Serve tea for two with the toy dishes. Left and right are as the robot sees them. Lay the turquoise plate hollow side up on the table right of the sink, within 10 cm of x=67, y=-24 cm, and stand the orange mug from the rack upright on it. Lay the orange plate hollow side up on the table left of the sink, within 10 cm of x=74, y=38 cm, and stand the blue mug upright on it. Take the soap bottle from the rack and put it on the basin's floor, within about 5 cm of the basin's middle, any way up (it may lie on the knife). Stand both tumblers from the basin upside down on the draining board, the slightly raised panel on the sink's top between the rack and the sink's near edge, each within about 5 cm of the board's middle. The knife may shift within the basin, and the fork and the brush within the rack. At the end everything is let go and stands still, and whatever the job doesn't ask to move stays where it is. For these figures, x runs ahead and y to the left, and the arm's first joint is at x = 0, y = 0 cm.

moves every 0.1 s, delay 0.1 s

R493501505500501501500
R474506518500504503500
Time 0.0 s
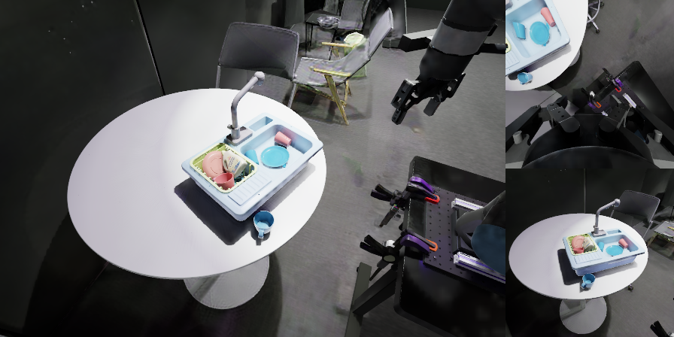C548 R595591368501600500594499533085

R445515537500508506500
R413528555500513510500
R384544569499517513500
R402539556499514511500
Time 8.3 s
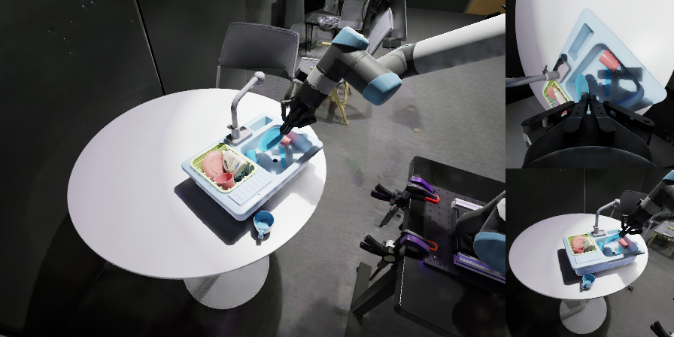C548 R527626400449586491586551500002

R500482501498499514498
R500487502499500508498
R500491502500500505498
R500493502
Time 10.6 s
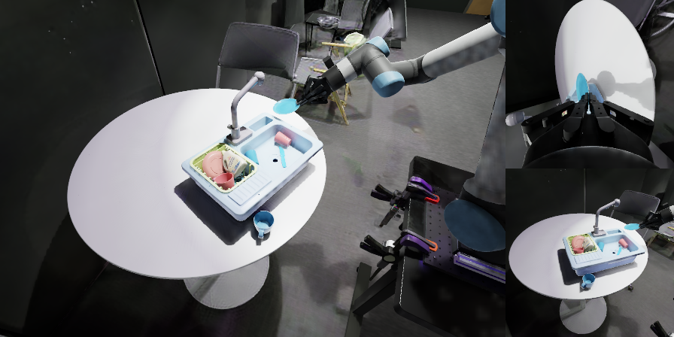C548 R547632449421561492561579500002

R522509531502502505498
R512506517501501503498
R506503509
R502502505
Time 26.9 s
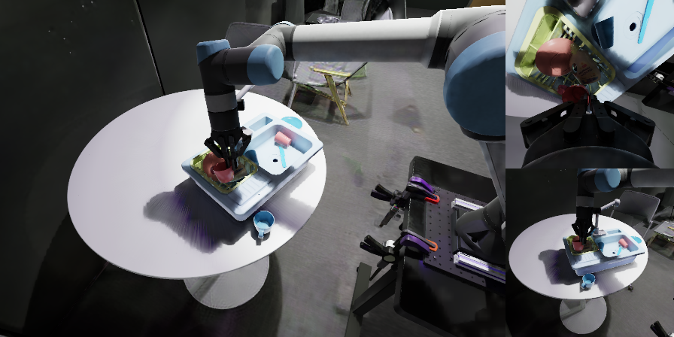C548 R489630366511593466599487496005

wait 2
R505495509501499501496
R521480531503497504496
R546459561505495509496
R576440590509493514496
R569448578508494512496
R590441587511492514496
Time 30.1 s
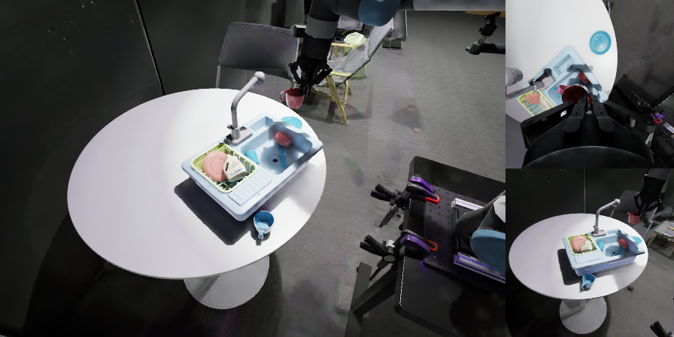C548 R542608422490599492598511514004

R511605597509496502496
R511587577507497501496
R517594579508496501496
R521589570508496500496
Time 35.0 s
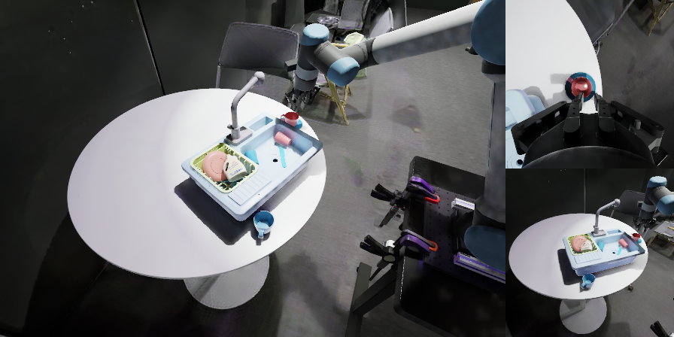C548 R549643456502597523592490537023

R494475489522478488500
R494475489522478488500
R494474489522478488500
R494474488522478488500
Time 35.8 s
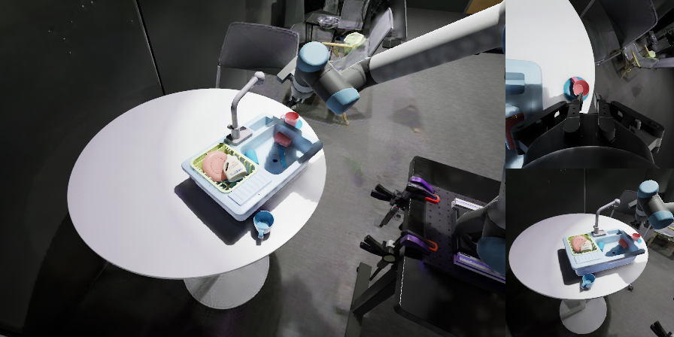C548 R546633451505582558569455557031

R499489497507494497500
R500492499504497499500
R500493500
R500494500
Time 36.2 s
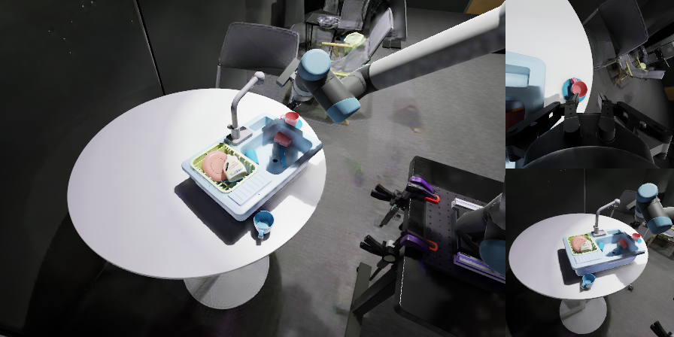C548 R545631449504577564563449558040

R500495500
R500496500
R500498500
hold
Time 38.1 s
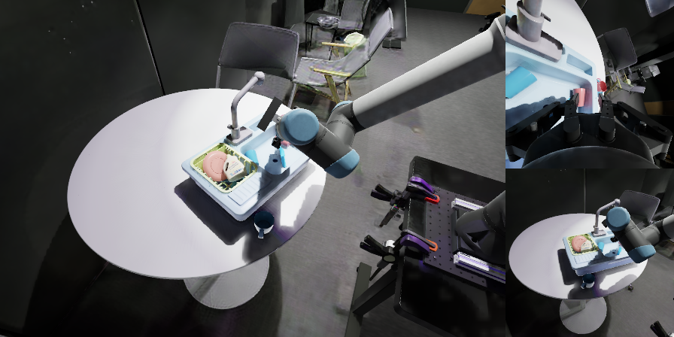C548 R528632411500563577552434554040

R500504498
R500504499
R500503500
hold
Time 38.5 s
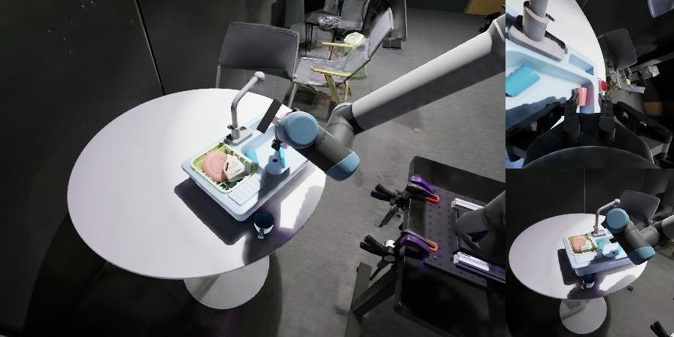C548 R528632410500563578551433554040

hold
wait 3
R500504502
R500510504501500499500
R499516506
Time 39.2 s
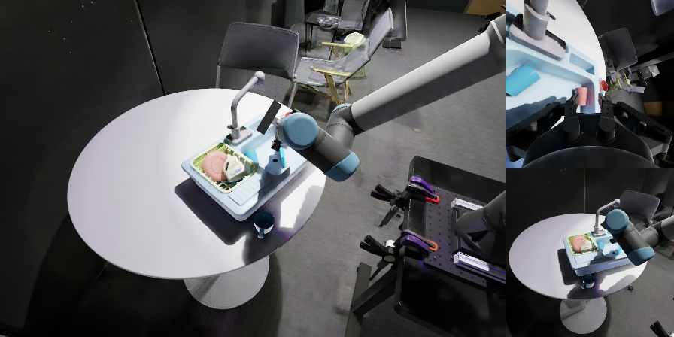C548 R528633410500563578551433554040

R499520507501500498500
R499520508
R499520508502500498500
R499519508
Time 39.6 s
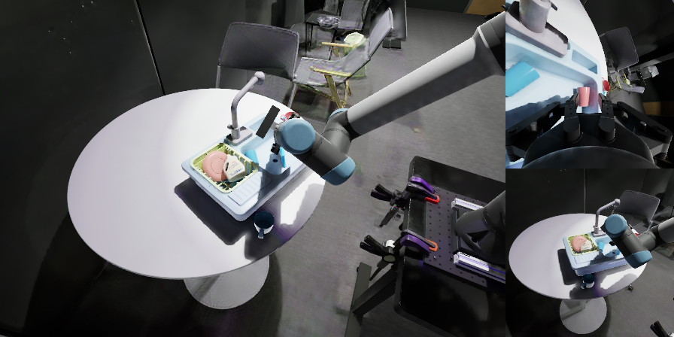C548 R528638411501563578550432554040

R499518507502500498500
R499517507
R499515506
R499514506502499499500
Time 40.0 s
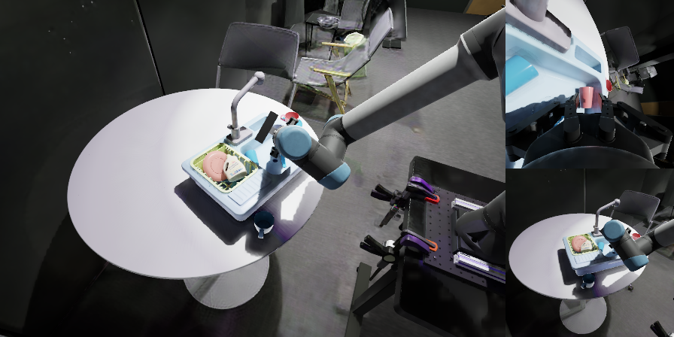C548 R527642413502562579549431553040

R499513506
R499509505
R499508506
R500506506
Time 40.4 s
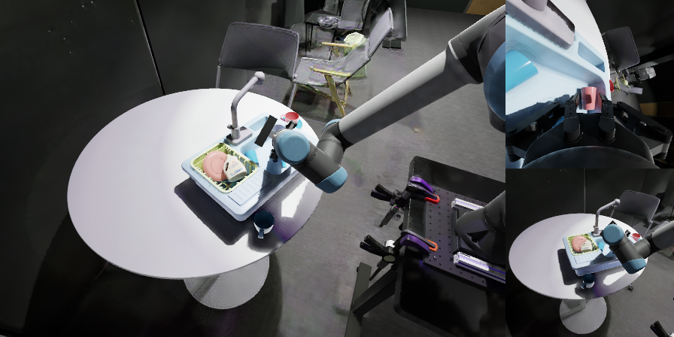C548 R527645414502561579548430552040

R500505507
R500504508
R500504508
R499504507
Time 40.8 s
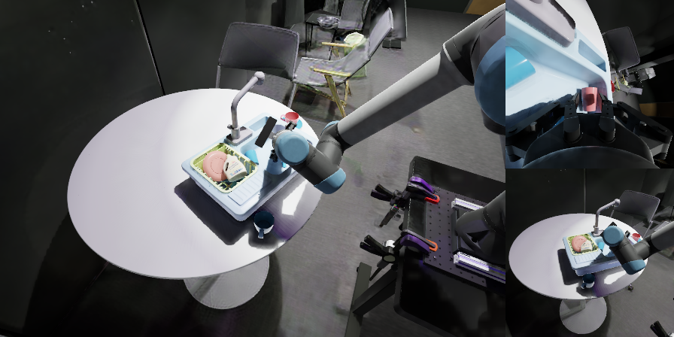C548 R527647415502560580548430552040

R499503506
R499503506
R499503505
R499502505
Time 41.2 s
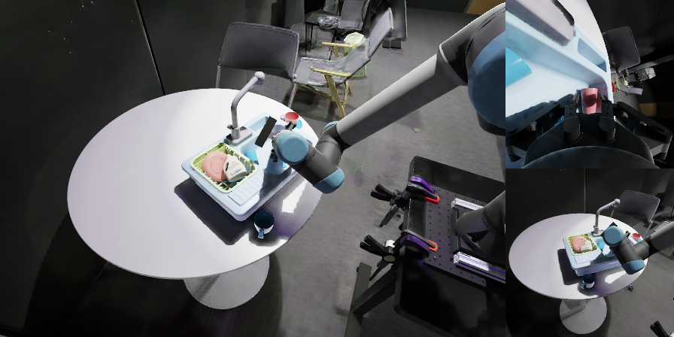C548 R527648416502560580548430552040

R499502505
R499502505
R499502505
R499502504
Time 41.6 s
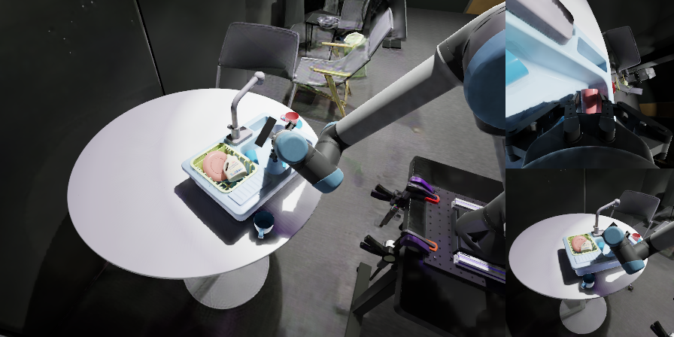C548 R527649417502560580548430552040

R499502504
R499502504
R499502504
R500502504
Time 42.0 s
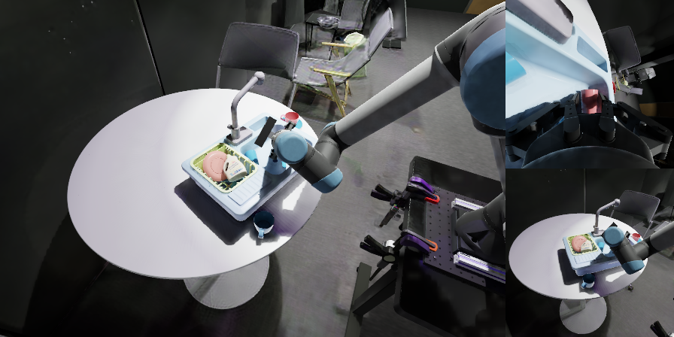C548 R527649418502560580548430552040

R500502504
R500502504
R500501503
R500501502
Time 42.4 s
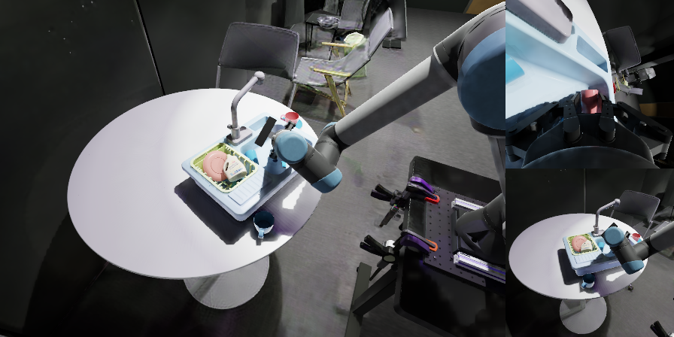C548 R527650419502560580548430552040

hold
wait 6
R500500500500500499460
R500500500500500499460
R500500500500500499460
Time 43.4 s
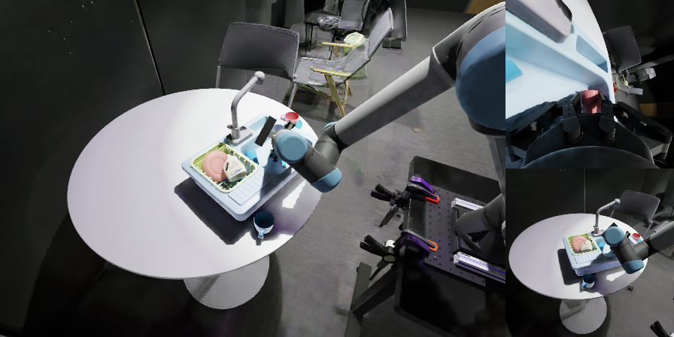C548 R527650419502560580548430552040

hold
R500498498500500500467
R500498498500500500467
R500498498500500500467
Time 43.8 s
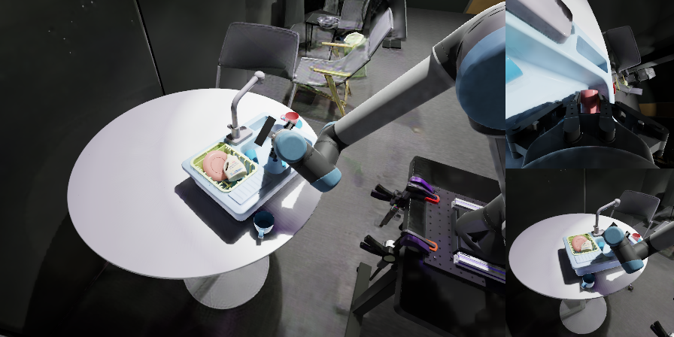C548 R527650419502560580548429552033

R500498498
R500498498
R500498498
R500498498
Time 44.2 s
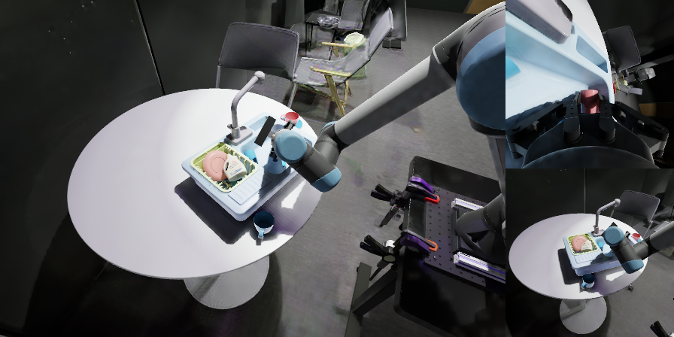C548 R527650419502560580548429552033

R500492498
R500486498
R500481499
R500480499
R500478499
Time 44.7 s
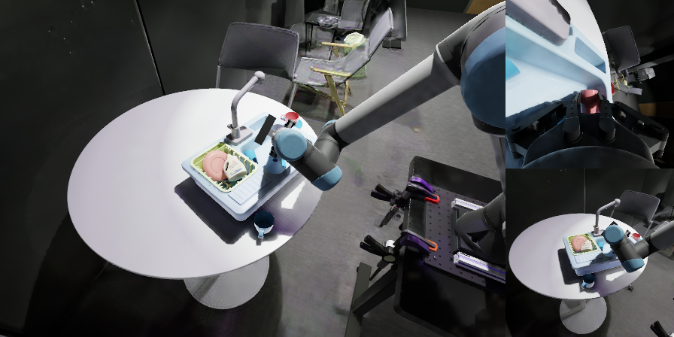C548 R528648419502560580548429552033

R500476499
R499474499
R499472499
R499471499
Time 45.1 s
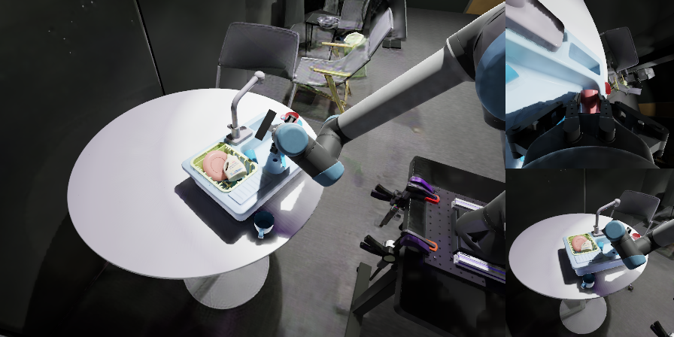C548 R528643419502560580548429552033

R499471499
R498472495500496494490
R496474492500491488490
R495474489500487482490
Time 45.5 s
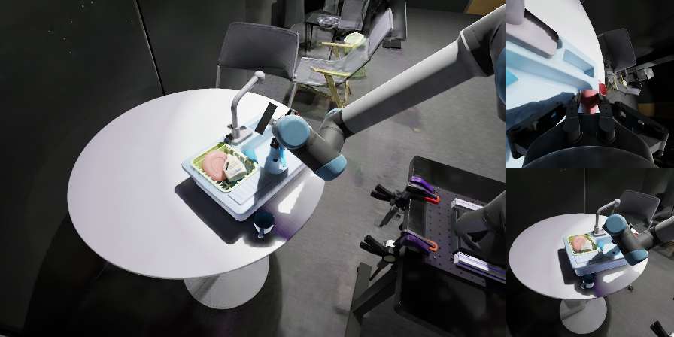C548 R528638419503561580546429553033

R494475487500484477490
R494475486500483475490
R493475485500482474490
R493475485500482474490
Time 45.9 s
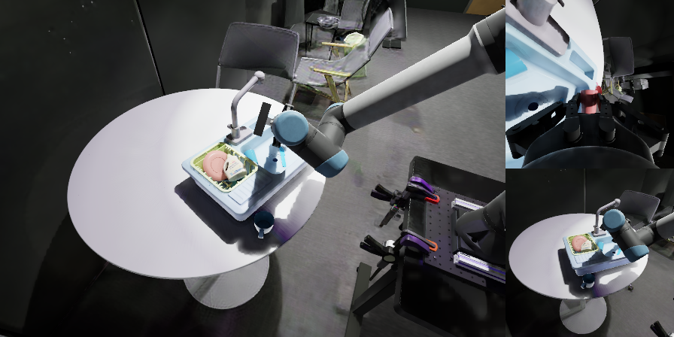C548 R527633417504560580529423557033

R493475484500482474490
R493475484500481473490
R493475484500481473490
R495480488501486480490
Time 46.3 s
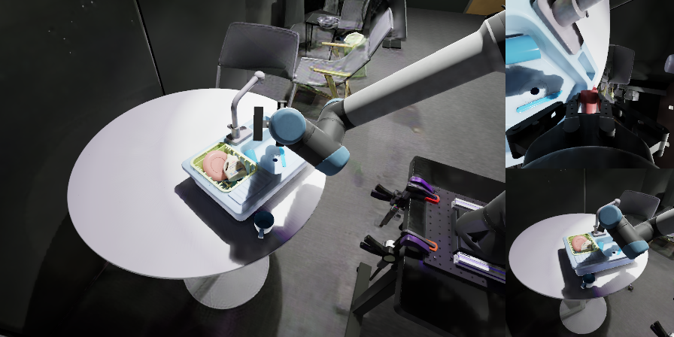C548 R525628413505560580499420560033

R496484491501490487490
R498489495501495493490
R499491497501497497490
R499493498
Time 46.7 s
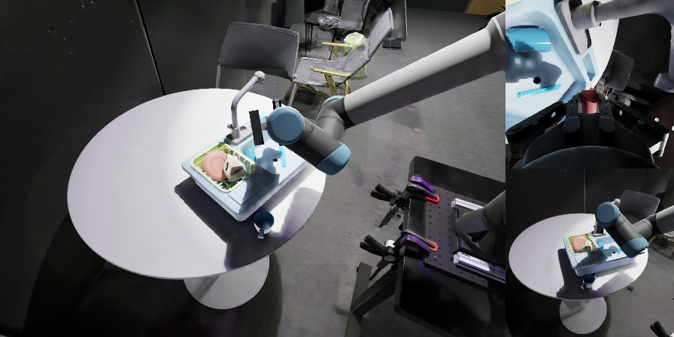C548 R524625411506559581482421559033

R499494498
R499495498
R499496499
R500498500
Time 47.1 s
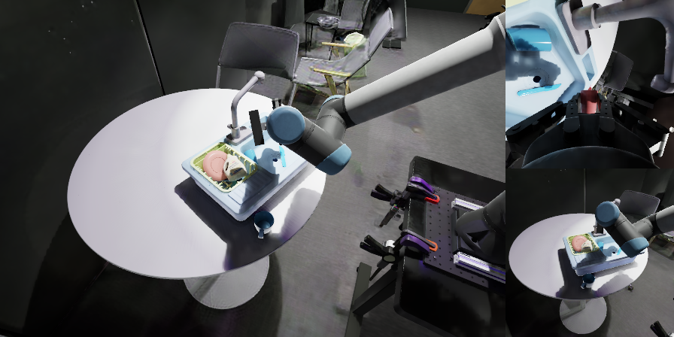C548 R524624410506558581481421558033

R500499500
hold
hold
hold
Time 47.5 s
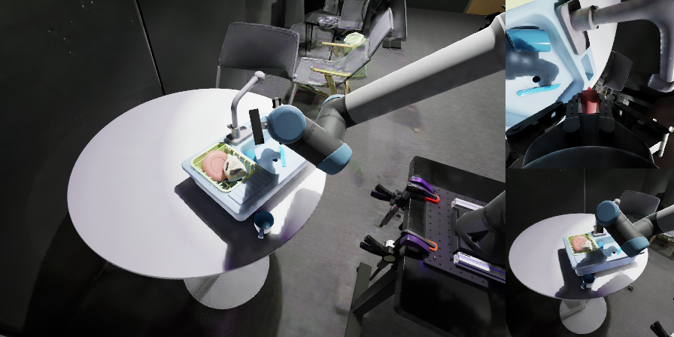C548 R524623410505558581481421558033

hold
R496503494499498496490
R485507477499491486490
R469512452499482472490
R453517423500471456490
R441521395502461441490
R452518410502467451490
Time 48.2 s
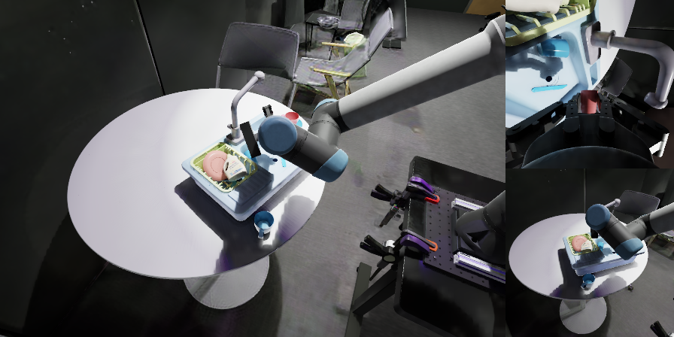C548 R519625403506558581465425556033

R450517395504462444490
R453516385506460441490
R464513407506468453490
R466512401507467451490
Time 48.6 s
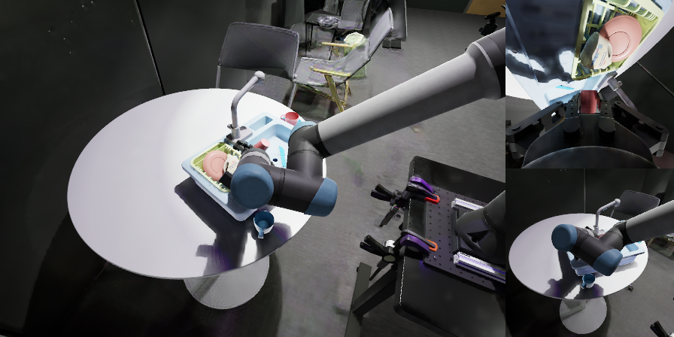C548 R505629376505553585417455533033

R472511407508470455490
R477509421507475462490
R484507443506482473490
R491506464504489483490
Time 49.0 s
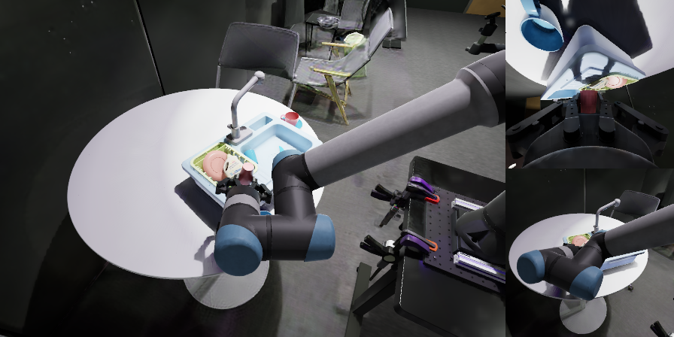C548 R498631354502546589401488508033

R495504481502494491490
R498504491501497495490
R499504496501499497490
R499504498
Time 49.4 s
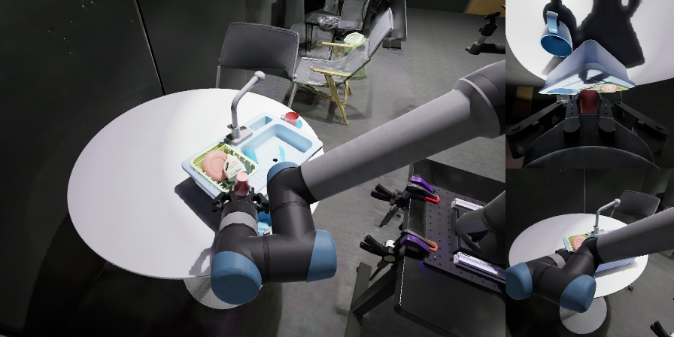C548 R496631347500544590400498501033

R500503499
R500502500
hold
hold
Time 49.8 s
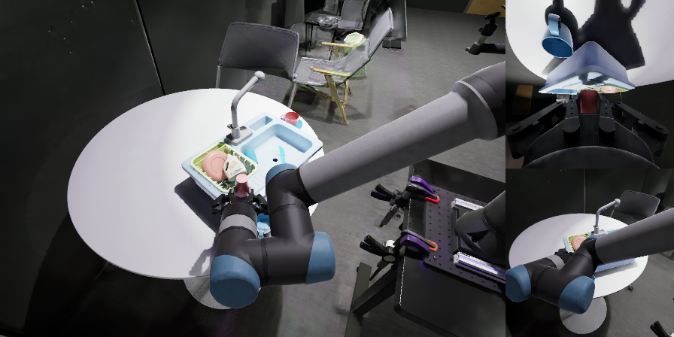C548 R496632347500543590400499501033

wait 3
R499501499500499499490
R498502497501498498490
R498506497
R499510498
